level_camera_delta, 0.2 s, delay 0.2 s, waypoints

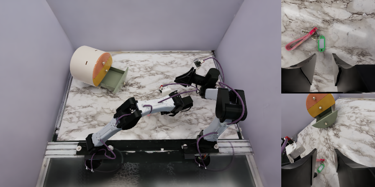R 224 770 547, -91 1 41, 35 52 78, 43. L 150 894 406, -19 80 56, 94 -1 33, 40. Camera 954, 0 87 50, 100 0 0

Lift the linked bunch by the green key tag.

R500501500501500499501 L495498503505499504500
